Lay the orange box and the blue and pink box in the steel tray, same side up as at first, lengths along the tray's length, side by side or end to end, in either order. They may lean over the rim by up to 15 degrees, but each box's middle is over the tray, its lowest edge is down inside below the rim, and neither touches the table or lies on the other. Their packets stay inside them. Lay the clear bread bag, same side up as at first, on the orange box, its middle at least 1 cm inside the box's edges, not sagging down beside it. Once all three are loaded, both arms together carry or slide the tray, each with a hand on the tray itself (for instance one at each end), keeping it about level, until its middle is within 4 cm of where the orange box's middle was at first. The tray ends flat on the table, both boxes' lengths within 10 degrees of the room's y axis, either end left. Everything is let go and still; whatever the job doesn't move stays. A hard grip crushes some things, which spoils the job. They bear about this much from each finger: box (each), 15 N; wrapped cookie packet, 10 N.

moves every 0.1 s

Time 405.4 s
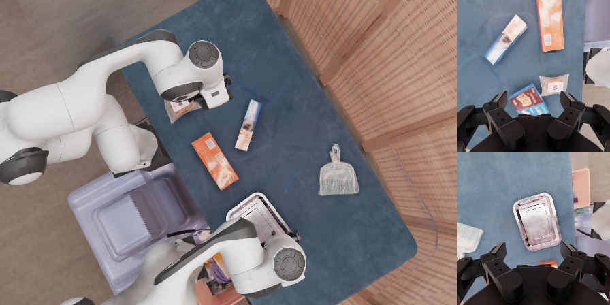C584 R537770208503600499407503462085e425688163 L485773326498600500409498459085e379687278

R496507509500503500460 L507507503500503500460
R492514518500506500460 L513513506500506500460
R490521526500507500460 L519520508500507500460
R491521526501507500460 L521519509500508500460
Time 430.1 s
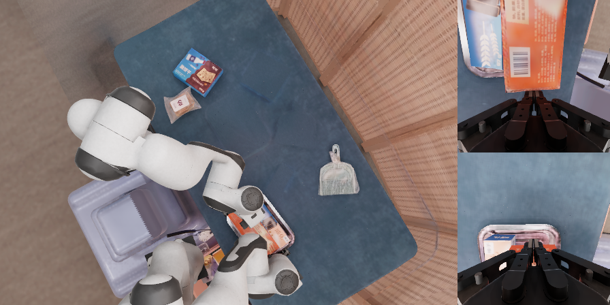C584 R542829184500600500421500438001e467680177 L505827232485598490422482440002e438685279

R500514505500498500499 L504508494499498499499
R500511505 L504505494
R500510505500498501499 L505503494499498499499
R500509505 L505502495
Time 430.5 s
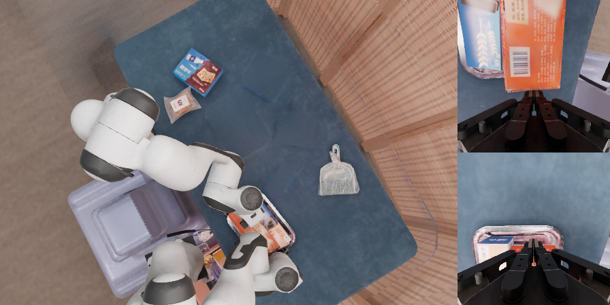C584 R543833185500600500423500437001e473681178 L505830232485598490423482438002e440686279

R500507505 L505502495499498499499
R499507505 L505504495
R497508504 L504506494
R497508503 L504506494
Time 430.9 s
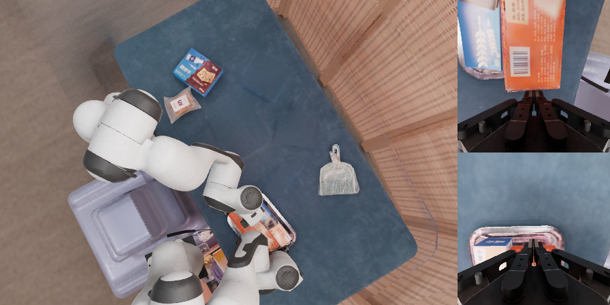C584 R543835185500600500423500436001e477681179 L505832232485598490424482437002e442687278

R497505503 L504503494
R497502503 L504499494
R497502503 L504499495
R497502503 L504499495
R497502503 L504499495
R497502503 L504499495
R497502503 L504499495
R497502503 L504499495
R501501498 L499498500
R506500492 L495498506
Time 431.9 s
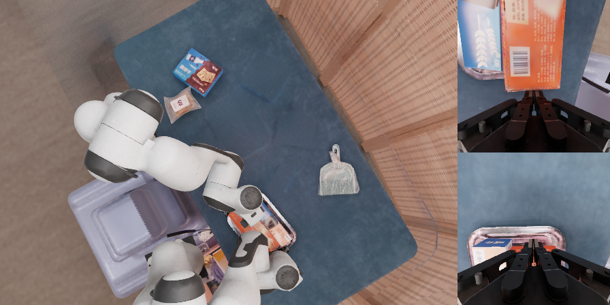C584 R544836185500600500423500436001e477681178 L504832233486598489424482437002e441687279

R507486491 L493488507
R506472493 L494480506
R497465504 L495475505
R491468510 L493478509
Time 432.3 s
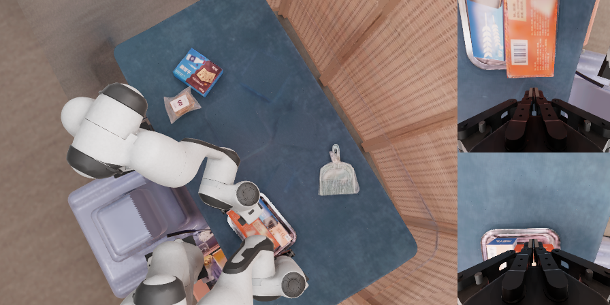C584 R545825184500600500423500436001e467680177 L502824236487599489424483437002e433683281

R485485521501500501499 L489490519498500500499
R482496527501500502499 L487497523497500500499
R480503531502500502499 L486502526497500499499
R481502530502501501499 L487501524497500499499
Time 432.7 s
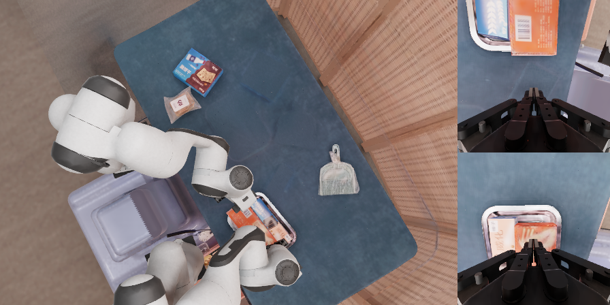C584 R538823195497600502423499436001e459679177 L497822245487598486424481438002e425681284

R482499530 L487500523
R481500530502501501499 L487501524497500500499
R481501530 L488501524497500499499
R481501529502501502499 L487501524497500499499
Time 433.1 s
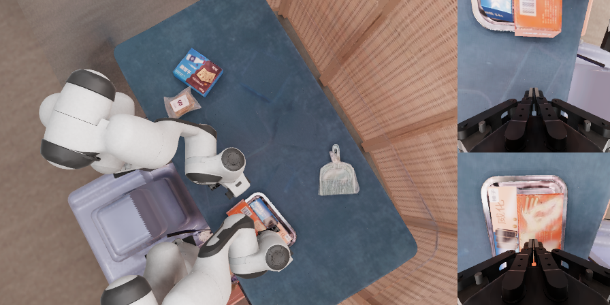C584 R531823207496600505422500437001e455679177 L492823256488598482424479439002e419680287

R481501529 L487501524497500499499
R481501530502501502499 L487501524
R481501530 L488501524497500500499
R482501530502501501499 L487501524
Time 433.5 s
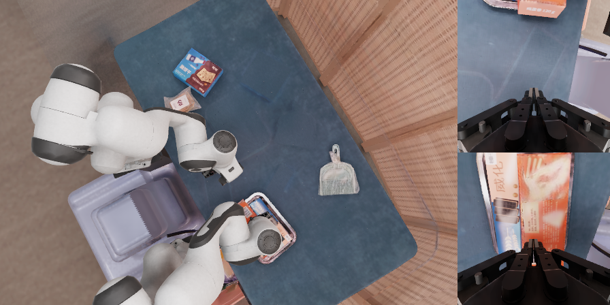C584 R523823220494600507422499438001e454679178 L487823266488597479424478439002e413679289

R482501530502501501499 L487500524497500499499
R482502530502501501499 L487501524497500499499
R482502529502500502499 L487501524497500499499
R482502531 L488501524497500500499
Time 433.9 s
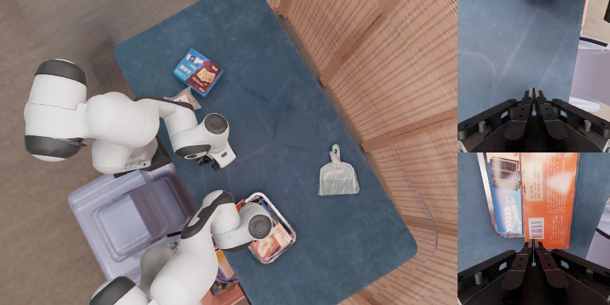C584 R515824232492599510422499438001e454679179 L482824276490596475423476440002e407679291

R483501530502501501499 L487500524
R483502530502501501499 L487500525498500500499
R482502530502501501499 L487500524497500499499
R483502531502501501499 L487501525497500499499
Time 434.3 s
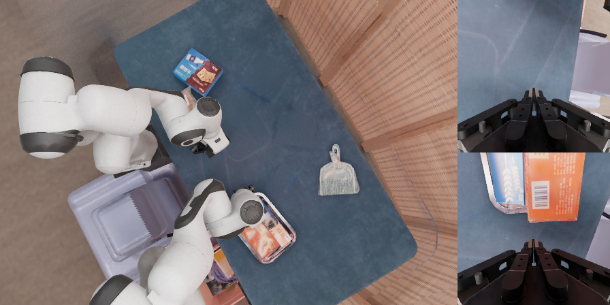C584 R508824244490599512421500439001e456679182 L477824286490595472423475441002e402680293

R482502531502501501499 L487501525498500500499
R483502530502501502499 L487501524498500500499
R483502529 L487500524497501500499
R483502531502501501499 L486500525
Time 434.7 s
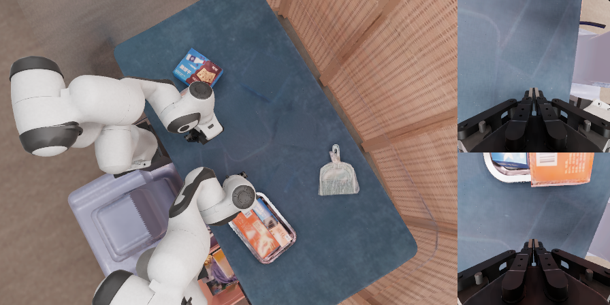C584 R500824257488598515420499439001e459680186 L471824296491595469423473442002e399680294

R482502530 L487500525498500500499
R482502530502501501499 L488501525497500499499
R483502530502501502499 L487501525497500499499
R483502531502501502499 L487501525498500500499
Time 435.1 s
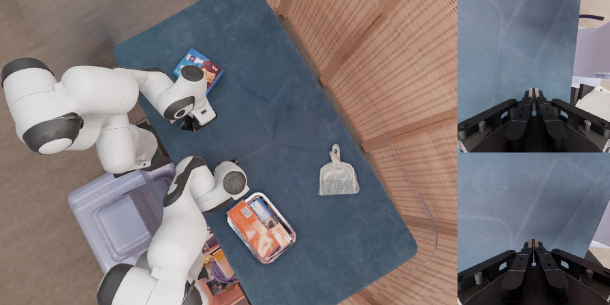C584 R493825269486597518420499440001e462681192 L466825307492593465423472443002e397680294

R483502530502501501499 L487501524498500501499e506499498
R483502530 L487501525497500500499
R483502530502501501499 L487502526
R483503530 L487502525498500500499
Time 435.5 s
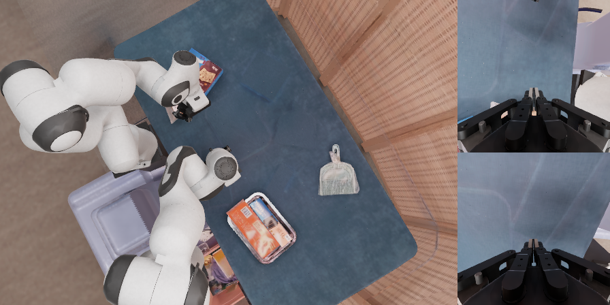C584 R485825282485597520419500441001e465682198 L461825316492592463423471444002e399680294

R483502531502501501499 L488501525497500500499
R482502530502501501499 L487501526497500500499
R483502530 L487501526497500500499
R484502530502500501499 L487501524
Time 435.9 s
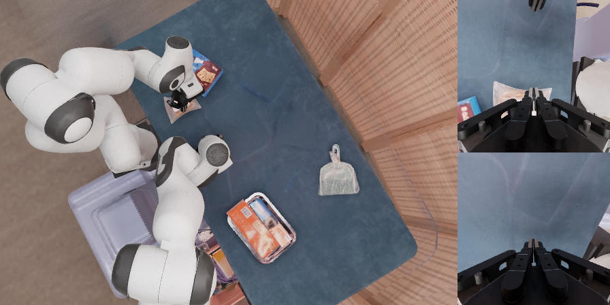C584 R478826294483596523419500442001e468685205 L455825327493591459423469444002e402680297

R484502531502500501499 L487502525497500500499
R483502530502501502499 L487502525
R484502528 L488501524497500501499
R488502524501501500499 L490500520
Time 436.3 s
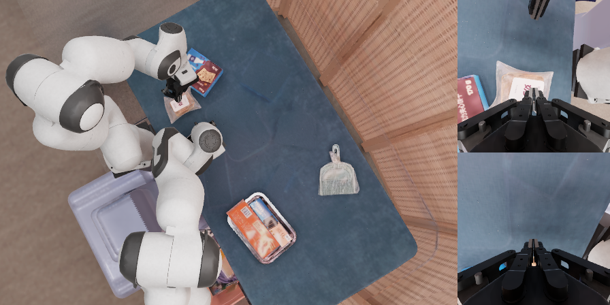C584 R471826306481595526418499442001e470688211 L450826336493590456423467445002e407680301

R491502518 L492500515
R496502509501500500499 L495501508
R496501508 L496501506499500500499
R497501509 L496501508
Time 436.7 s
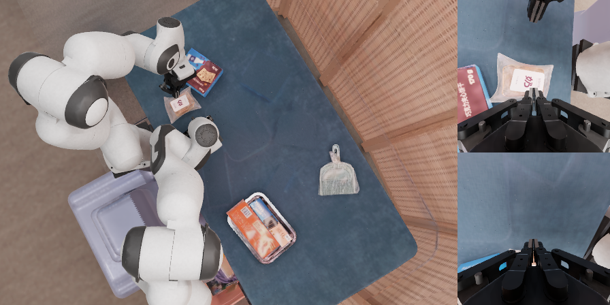C584 R468827311481595527418500442001e471689214 L448826340493589456423467446002e408680303

R494501511501500501499 L495501510498500500499
R496501508 L497501507
R498501507 L498500505
R496501507 L498500505
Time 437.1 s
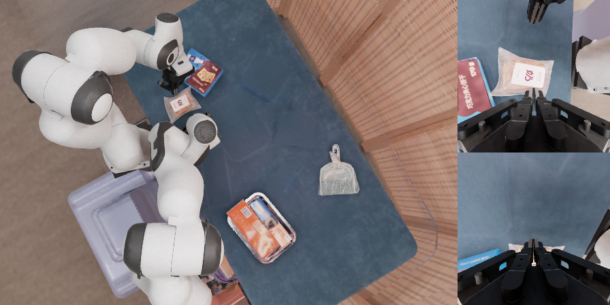C584 R466827314480594527418500442001e471691216 L447826343493589454423466446002e410680304

R496501507 L497500506
R497501506 L497501506
R499501504 L498501504
R500501501
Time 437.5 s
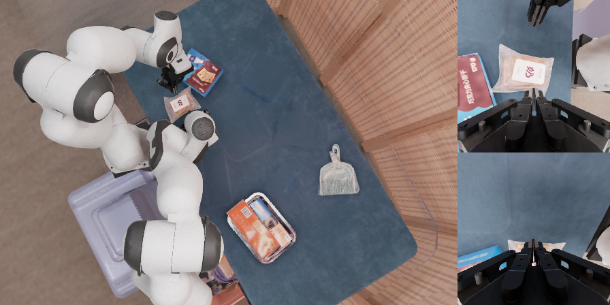C584 R465827316480594527418500442001e471691217 L446826344493589454423466446002e411680305

R501501500
hold
hold
hold
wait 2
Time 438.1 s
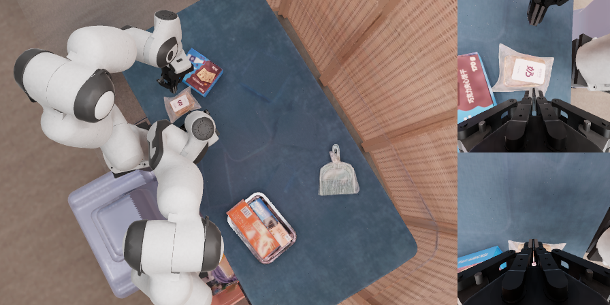C584 R465827316480594527418500442001e471692218 L446826344493589454423466446002e412681306

hold
R500511500 L500511500
R499522501501501500499 L500522501
R500532502 L501532501
R499532503 L502533501
